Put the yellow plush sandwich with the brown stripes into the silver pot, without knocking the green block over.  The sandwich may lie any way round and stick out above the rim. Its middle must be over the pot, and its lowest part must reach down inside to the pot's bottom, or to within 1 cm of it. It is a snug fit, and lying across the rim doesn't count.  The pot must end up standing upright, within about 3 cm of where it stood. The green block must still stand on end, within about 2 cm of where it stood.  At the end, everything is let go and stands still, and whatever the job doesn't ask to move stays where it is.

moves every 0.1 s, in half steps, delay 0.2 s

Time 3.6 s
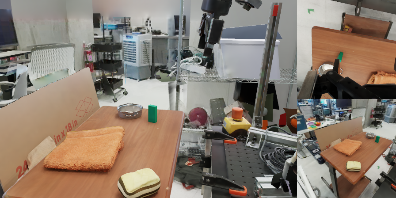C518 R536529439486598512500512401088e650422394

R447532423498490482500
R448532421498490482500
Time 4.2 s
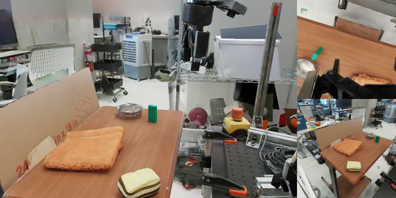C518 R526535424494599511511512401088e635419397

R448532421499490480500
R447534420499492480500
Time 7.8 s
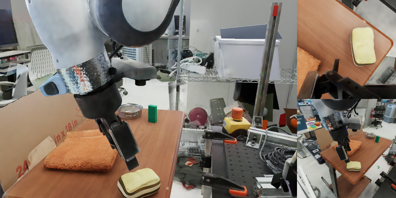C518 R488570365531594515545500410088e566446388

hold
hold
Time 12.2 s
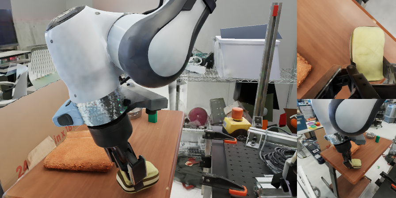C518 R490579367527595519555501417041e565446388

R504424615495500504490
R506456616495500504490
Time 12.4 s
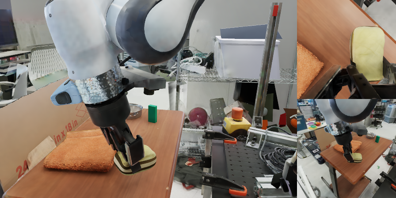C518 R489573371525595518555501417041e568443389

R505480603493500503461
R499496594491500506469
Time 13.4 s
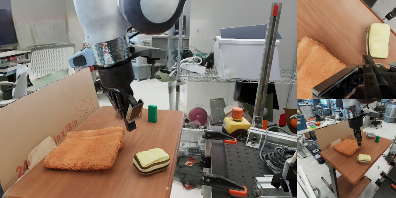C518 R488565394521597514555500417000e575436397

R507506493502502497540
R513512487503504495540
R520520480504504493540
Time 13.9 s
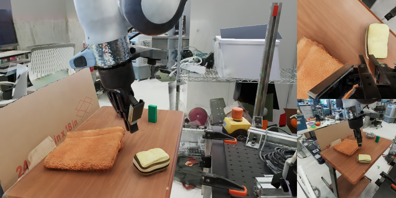C518 R489566393521597514555500416017e575436397

R526530474508502488540
R525534480509502489540
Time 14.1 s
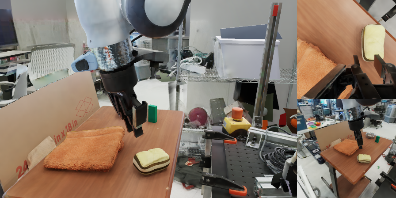C518 R491567392523596514554500416035e575436397

R523536484509502489539
R521544490508500491530
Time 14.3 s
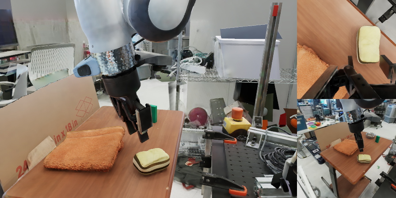C518 R493569389524596515554499416053e575436396

R518548495508500491522
R512554503509500494512
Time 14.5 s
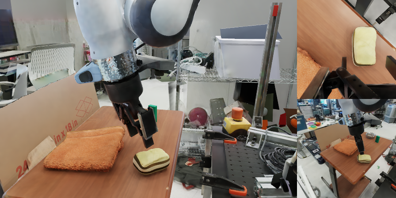C518 R496572387527595515553499415075e573437395

R506556506508500495500
R499554509507498500500
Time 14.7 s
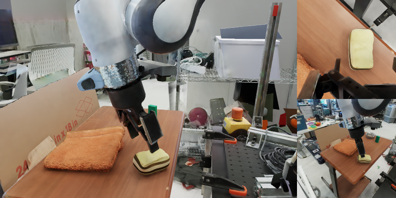C518 R497574387528595515553498415086e572438395

R495544508506498502500
R492538509506498502500
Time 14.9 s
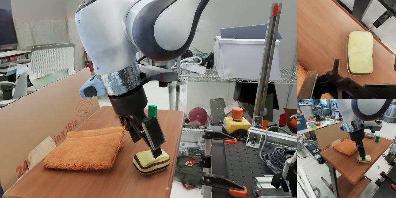C518 R499578387530594516553497415088e571440395

R491532511506498502500
R491530511506498502500
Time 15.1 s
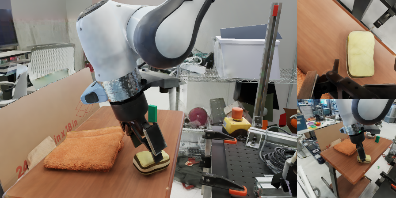C518 R499580387530594516553497415088e570441395

R491532511505498503500
R491532511505498503500
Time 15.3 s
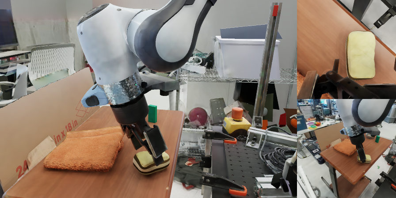C518 R500582387531594516553497415088e569441395

R492532512506498502500
R491528511506498502500
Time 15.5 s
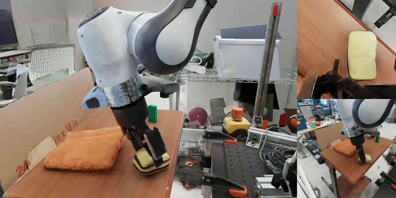C518 R500583387530594516553497415088e568442395

R489522510506498502460
R487518508508498503460
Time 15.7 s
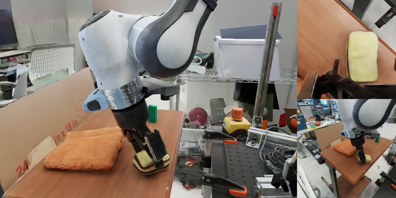C518 R500584387530594516553497415088e568442395

R487514508507498504460
R487512508505498503460
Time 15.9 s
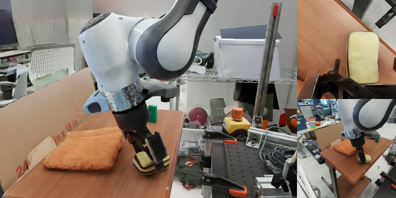C518 R500585387531594516553497415075e568443395

R488512507506498502460
R491512506504498500460
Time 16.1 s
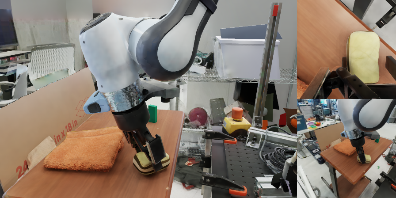C518 R500585388530594516553498415056e567443395

R491510503504498500460
R492508502502500501460
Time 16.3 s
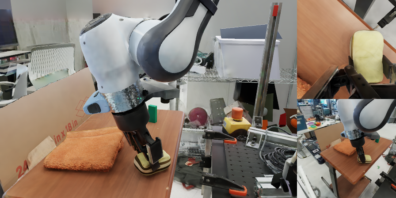C518 R500586388530594517553499415044e567443395

R493506500502500501460
R494504501500500500460
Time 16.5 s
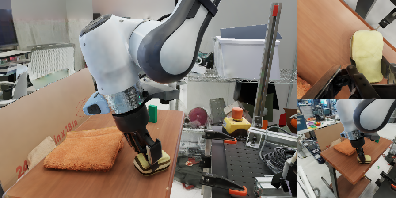C518 R499586388529594519554500416041e567443395

R494504501
R497504501
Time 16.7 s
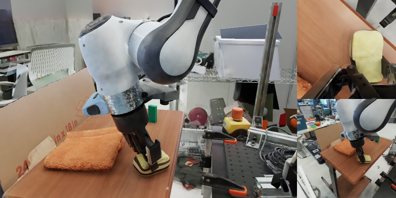C518 R499586388529594519554500416041e567444395

hold
hold
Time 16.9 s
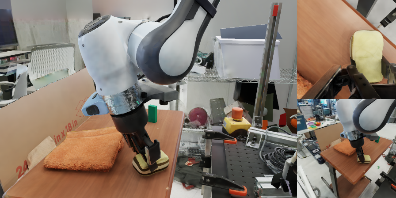C518 R499586388529594519554501416041e567444395

hold
hold
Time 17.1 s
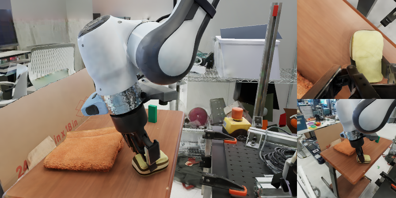C518 R498586388529594519553501416041e566444395

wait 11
R501478506
R501452510
R498416525497500501490
R501380539
R500364569495498504490
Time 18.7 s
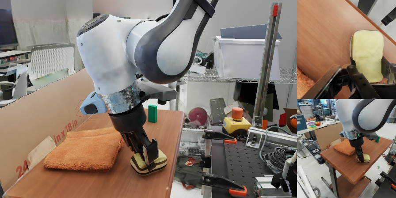C518 R497585389528594519553501415041e567444395

R501364594490498508490
R506396604487500508490
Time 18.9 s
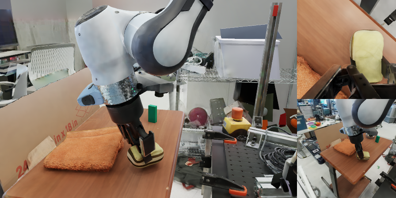C518 R495580392526595519553502415041e569442396

R517430602487500506490
R520458591487500506490
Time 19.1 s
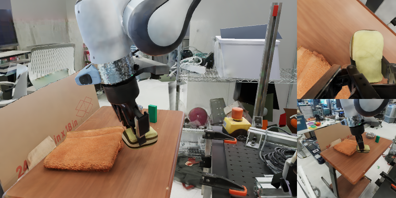C518 R491572400523596519554504416041e573438398

R518476552488498504490
R513482546487498506490
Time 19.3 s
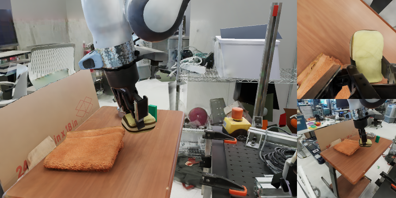C518 R491567411521596517553503415041e576436402

R508482550486498507490
R501480565486498510490
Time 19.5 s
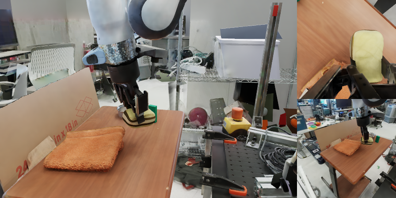C518 R491567415520597516553503415041e576435403

R505480551487498508490
R503480554487498508490
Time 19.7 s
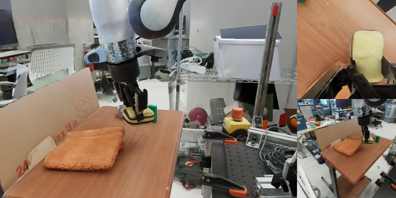C518 R490567420519597515553503415041e576435405

R499480557487498508490
R494482568486498510490
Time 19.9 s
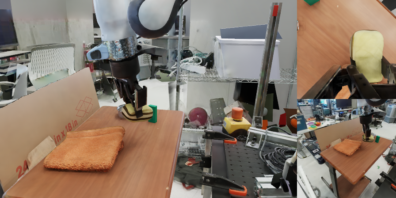C518 R489567426517598513553503415041e577435407

R496482550487498508490
R493482555487498508490
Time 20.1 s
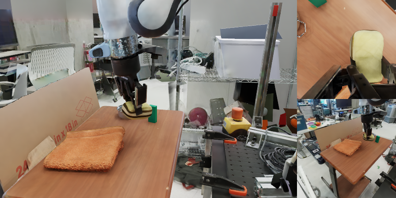C518 R488567431515598512553502415041e577435408

R488484559486498510490
R482486569485498512490
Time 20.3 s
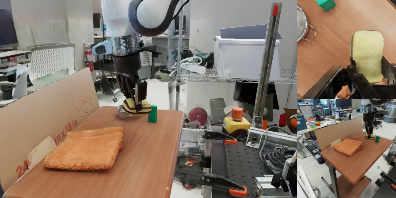C518 R488566438513599510553502415041e577436411

R485488552487498508490
R485488557489498510490
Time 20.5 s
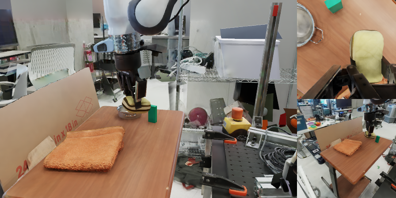C518 R487566442511599509553502415041e577436412

R481488559488498511490
R477488569487498513490
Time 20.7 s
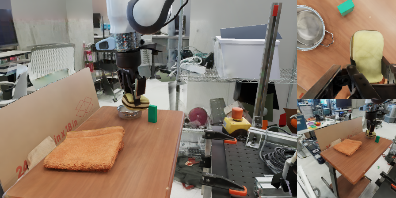C518 R486566449509599508553502415041e577437415

R482488553489498510490
R481490559489498510490
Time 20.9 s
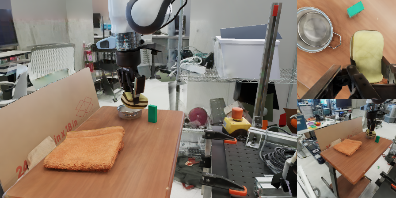C518 R485566453507600506553502415041e577438417

R477492561488498511490
R475492565487498513490
